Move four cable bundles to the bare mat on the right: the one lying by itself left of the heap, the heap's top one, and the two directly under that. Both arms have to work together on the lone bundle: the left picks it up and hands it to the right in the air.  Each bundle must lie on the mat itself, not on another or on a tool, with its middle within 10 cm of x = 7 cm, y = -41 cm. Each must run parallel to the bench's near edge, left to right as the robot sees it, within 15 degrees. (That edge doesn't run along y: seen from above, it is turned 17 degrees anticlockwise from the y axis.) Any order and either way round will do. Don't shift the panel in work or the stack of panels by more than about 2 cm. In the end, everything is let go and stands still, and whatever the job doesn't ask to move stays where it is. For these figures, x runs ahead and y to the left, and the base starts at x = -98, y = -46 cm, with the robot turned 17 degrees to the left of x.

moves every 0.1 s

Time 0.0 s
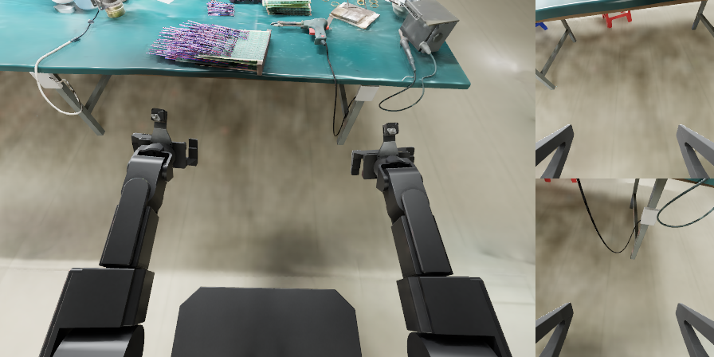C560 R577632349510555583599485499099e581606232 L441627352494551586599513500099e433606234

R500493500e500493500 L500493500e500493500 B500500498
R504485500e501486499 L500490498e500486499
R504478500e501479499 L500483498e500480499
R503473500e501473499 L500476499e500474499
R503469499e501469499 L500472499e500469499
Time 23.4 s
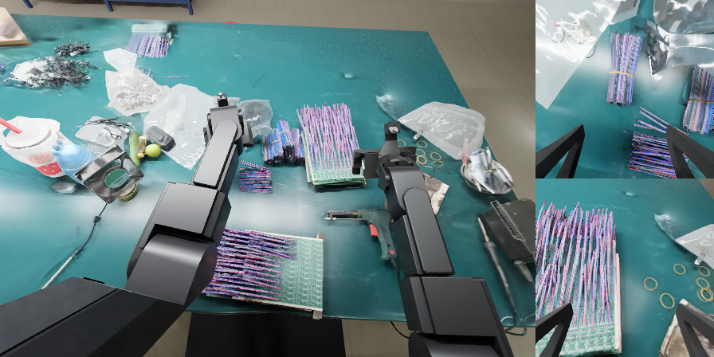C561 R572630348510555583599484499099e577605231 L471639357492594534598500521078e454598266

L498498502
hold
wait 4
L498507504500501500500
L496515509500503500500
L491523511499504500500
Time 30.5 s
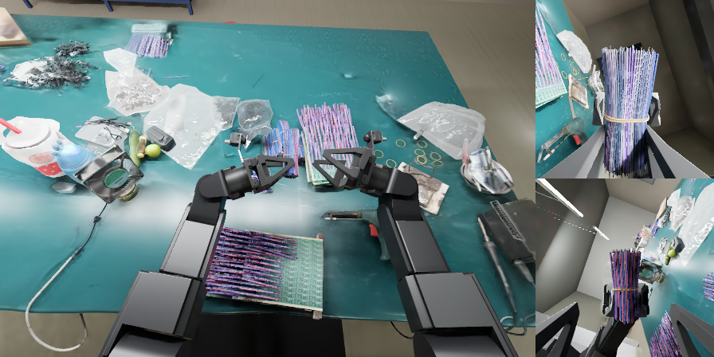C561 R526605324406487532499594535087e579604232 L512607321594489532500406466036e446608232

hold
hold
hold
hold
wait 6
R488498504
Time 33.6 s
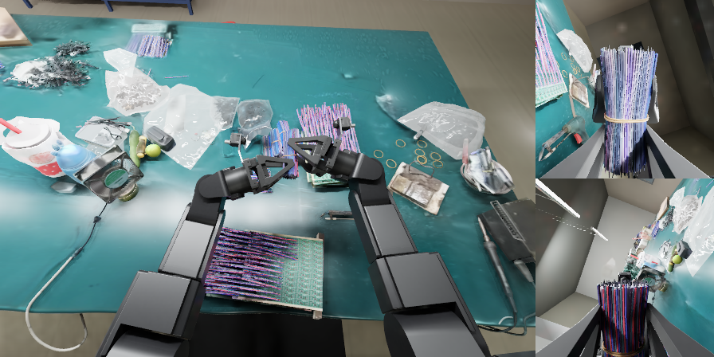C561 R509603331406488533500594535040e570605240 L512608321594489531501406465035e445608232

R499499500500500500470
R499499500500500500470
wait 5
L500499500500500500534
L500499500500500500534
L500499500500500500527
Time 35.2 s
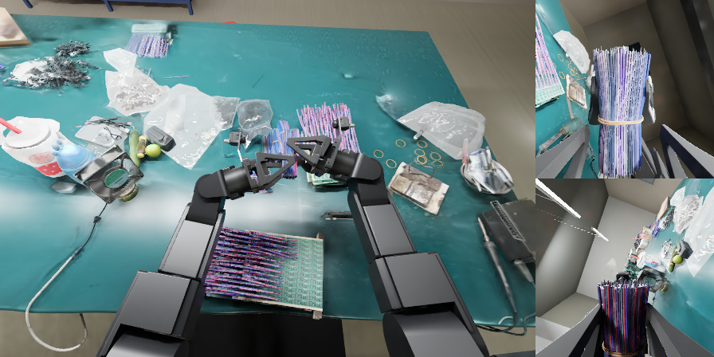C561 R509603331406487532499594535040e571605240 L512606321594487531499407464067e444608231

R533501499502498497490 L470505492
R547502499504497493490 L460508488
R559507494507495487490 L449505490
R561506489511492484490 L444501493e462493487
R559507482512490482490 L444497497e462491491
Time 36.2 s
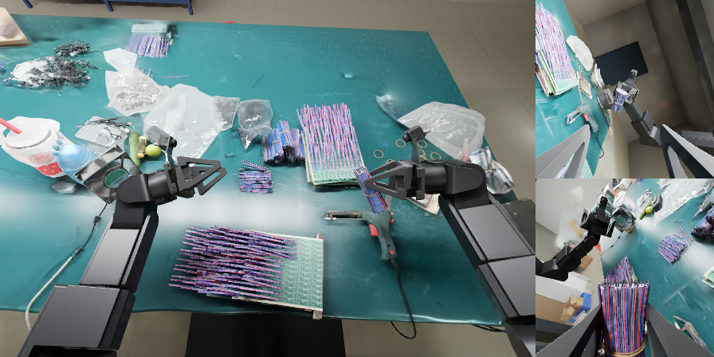C561 R551611311404528503523569569039e609587236 L474605316595487530498406465067e420603226

R540511467511488481490e542462492 L476499499e476490499
R544511467511487478490 L480499499e477489499
R539505469513487482490 L488504497499500503500
R537506468513487483490e526471485 L497503498
R540506469512488482490e526469483 L500504498
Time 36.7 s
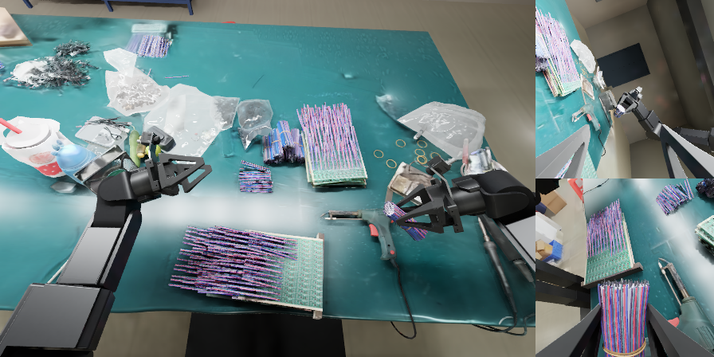C561 R570619294420559492524544587039e622575230 L467603317594488531500407464067e413600226

R545504468512487480490 L500503497e493496500
R540505469513488482490 L500504497e491495500
R538505470513488483490 L499504496
R536511472513489484490e504492470 L496502499
R533515475512490485490e511480472 L498500500
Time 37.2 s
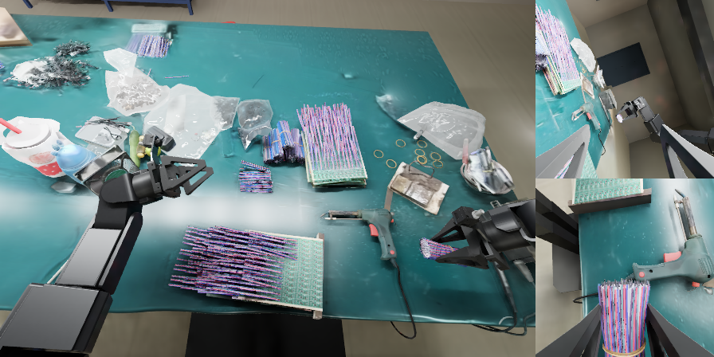C561 R589629278445583493515518597039e627569217 L468604316594488531500406465067e412600226

R530516477511490487490
R528517482512488486490
R513522489511489489490e513475492
R504525488508489491490e516472502
R509527485501491493490
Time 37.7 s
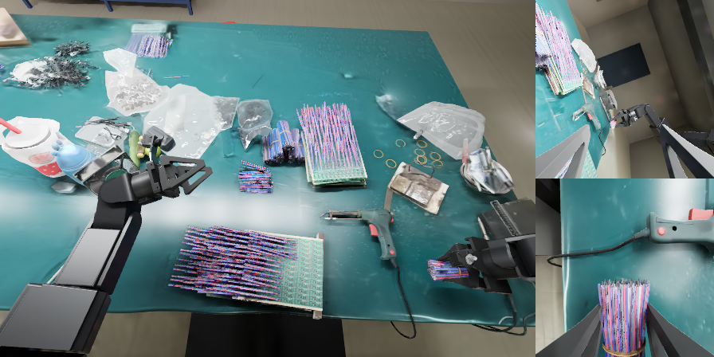C561 R599643271464593501501499600039e631562211 L467604316594489532500406465067e411600226

R505528488498497498490 Le495496502
R505525496 Le494496502
R508523499
R502517502
R501514501
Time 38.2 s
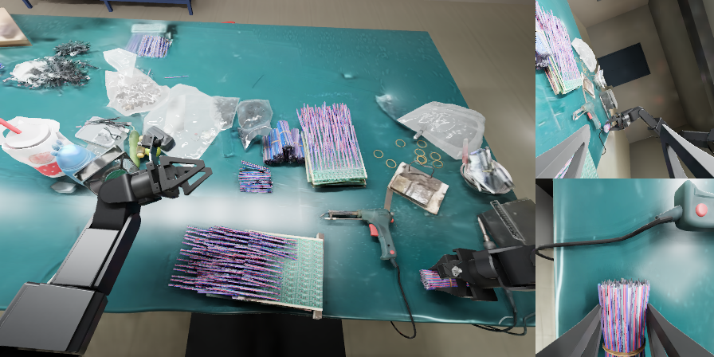C561 R600653268465594500500500600039e631563213 L467605316594489531500406465067e410599226

R502507501 L501498501
R503502501
R503500502
R503500502
R503500502
R503499502
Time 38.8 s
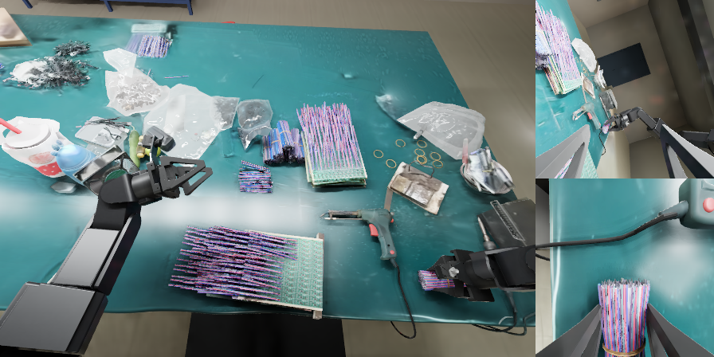C561 R601655268465594499500501600039e630564214 L467605316594489531500406465067e410599226

R502499502
R502499501
R501499501
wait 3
R501502500
R501505500
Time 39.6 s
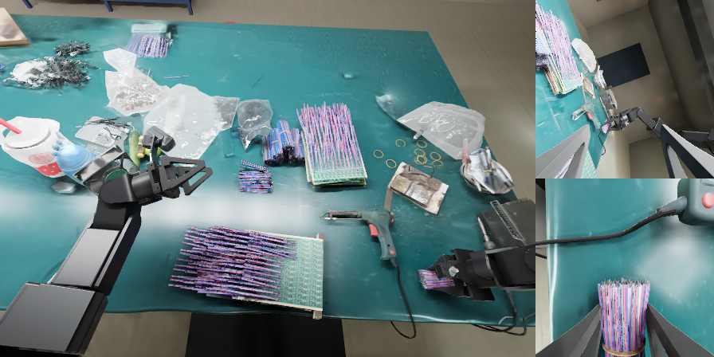C561 R601655269466594500500500600039e630564214 L467605316594489532500406465067e410599226

R500506500
R498506499
R496507499
R497507499
R498507500
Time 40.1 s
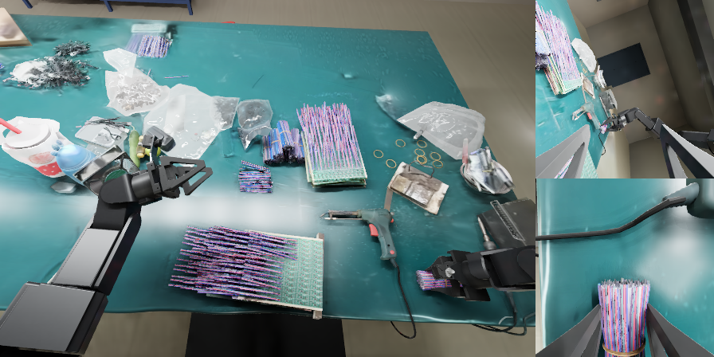C561 R602658269466594500500500600039e630565215 L467605316594489532500406465067e410599226

R498507500
R500500500
R500500500
hold
hold
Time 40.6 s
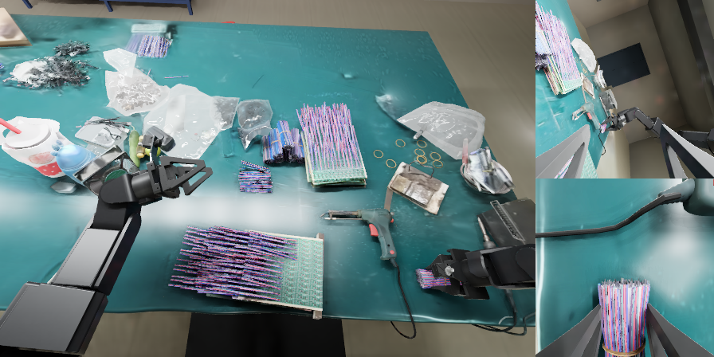C561 R602659270466594500500500600039e630565216 L467605316594489532500406465067e410599226

hold
hold
R499496500500500500514
R499492501500500500510
R498492501501499500512
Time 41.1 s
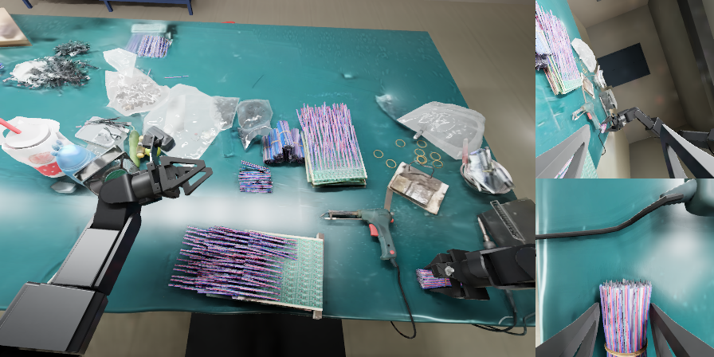C561 R602659269466594499500501600048e630565216 L467605316594489532500406465067e410599226

R499495501
R498495502
R498495501
R498495501
R498495501
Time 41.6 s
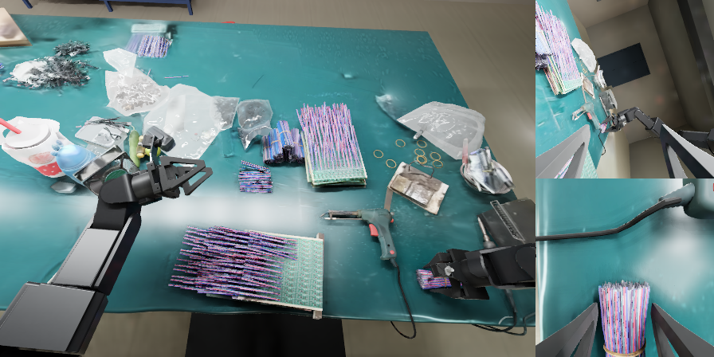C561 R601658269466594499500501600050e630565216 L467605316594489532500406465067e410599226

R499487503
R500479503
R502468503
R503463501500500500500
R498455506501505499500
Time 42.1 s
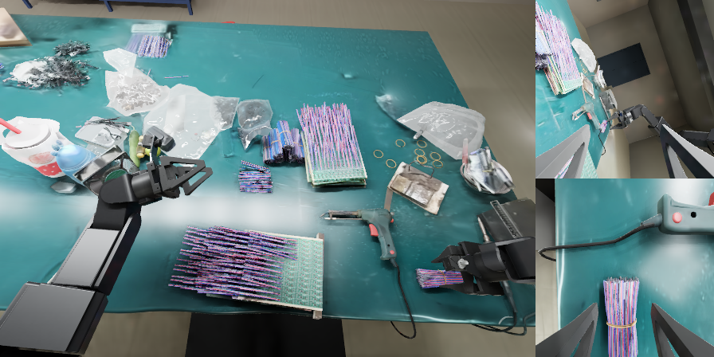C561 R601645271466594499502502600050e631562214 L467605316594489532500406465067e410599226

R492451512501509499500
R474455529504513501500e489516494
R458465540504516503500e498505514
R460481541500515499508
R456489545500516499508
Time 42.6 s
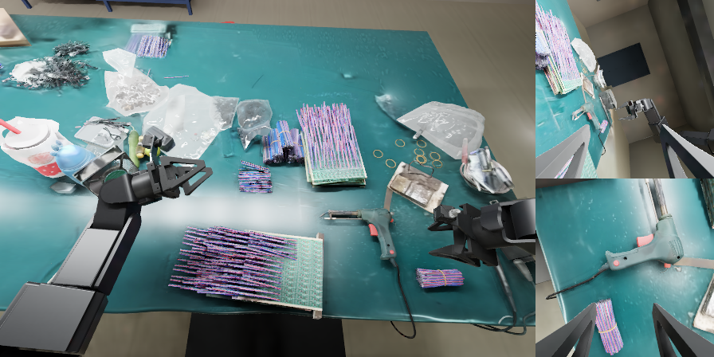C561 R589628285466594510528500596053e629565214 L467605316594489532500406465067e410599226

R451494545500517499512
R440495546501517503509
R436496545501517505505
R439493548502519504500
R442492548502520503500e460530542
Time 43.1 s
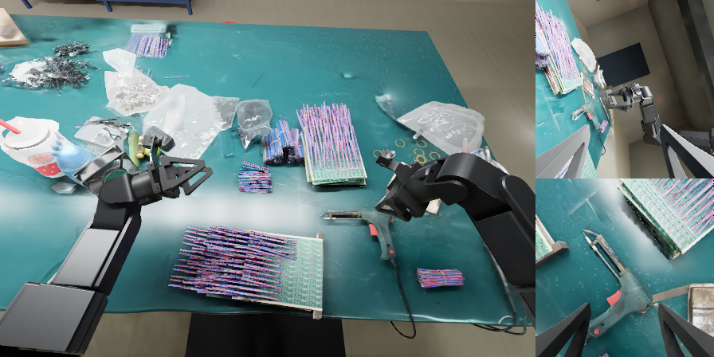C561 R565626312475594522566500576064e612585233 L467605316594489532500406465067e410599226

R440492548501519503500e459523547
R444493547501517500500
R440494548501518503500
R442500544498518503500e445513548
R449502543497518501500e450503548
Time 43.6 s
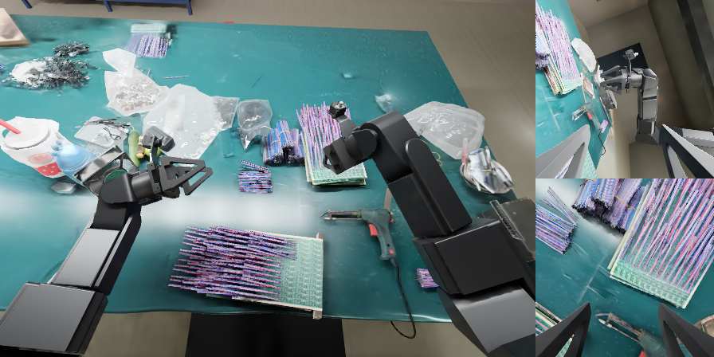C561 R539621337484593532588499547064e588594255 L467605316594489532500406465067e410599226

R456501541498514499500
R455502537498513501500
R459505532497511501500
R464505529497510500500
R472508527498508499500e470486529
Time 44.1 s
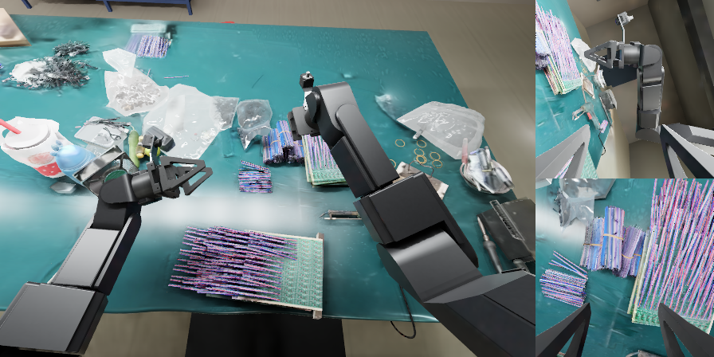C561 R521620355491593535597500526064e567592272 L467605316594489532500406465067e410599226

R474513523498506500500e475485526
R485520516497504499500
R489524511497502499500
R493523505497501499500
R495519503497500499500
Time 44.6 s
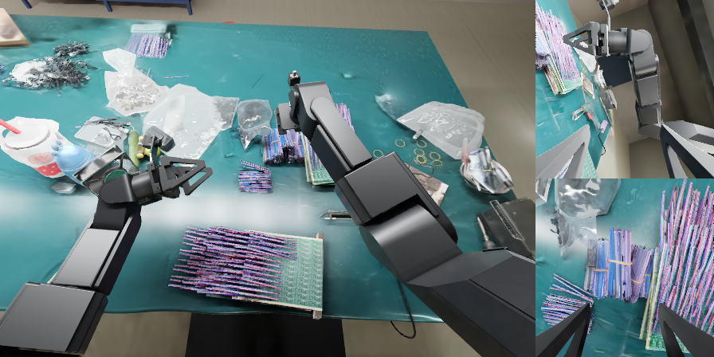C561 R516626362493593535598500520064e560588279 L467605316594489532500406465067e410599226

R495511501
R496505500e499494506
R495502499e500495505
hold
R501502501
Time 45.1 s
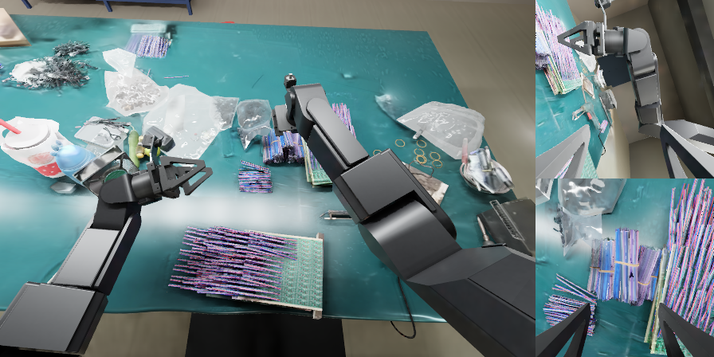C561 R514628362492594534598501521064e560587280 L467605316594489532500406465067e410599226

R501502500
hold
hold
hold
hold
